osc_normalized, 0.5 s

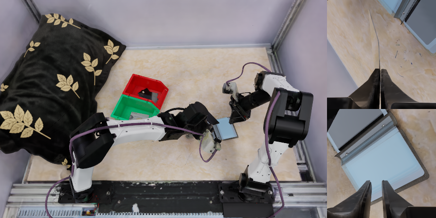R 289 -282 61, -4 68 -73, 87 -34 -36, 13. L 265 -162 115, 34 -66 -68, -43 53 -73, 1. Camera -161 -34 953, 49 4 -87, 0 -100 -4

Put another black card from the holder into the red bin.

[0.004, 0.014, -0.025, -0.022, 0.276, -0.237, 0.71, 0.246, 0.318, 0.062, 0.150, 0.134, 0.238, 1.00]
